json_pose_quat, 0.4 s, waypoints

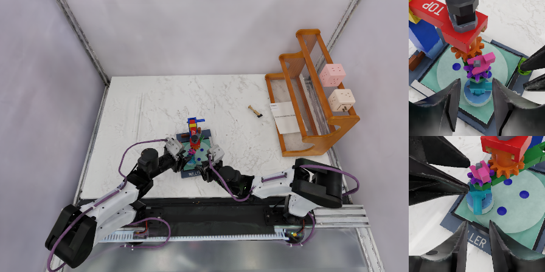R 192 47 97, 72 65 -25, 63 -76 -16, 24. L 232 108 110, 62 -74 -26, -77 -64 -2, 36. Camera -167 28 953, 50 0 -87, -1 -100 -1
{"right": {"position": [0.192, 0.047, 0.097], "rotation": [0.267, -0.757, -0.223, -0.553], "gripper": 0.024}, "left": {"position": [0.232, 0.108, 0.110], "rotation": [0.253, 0.717, -0.344, 0.551], "gripper": 0.036}}

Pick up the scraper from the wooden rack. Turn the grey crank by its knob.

{"right": {"position": [0.296, -0.057, 0.094], "rotation": [0.136, -0.792, -0.273, -0.529], "gripper": 0.029}, "left": {"position": [0.242, 0.096, 0.205], "rotation": [0.169, 0.839, -0.328, 0.401]}}
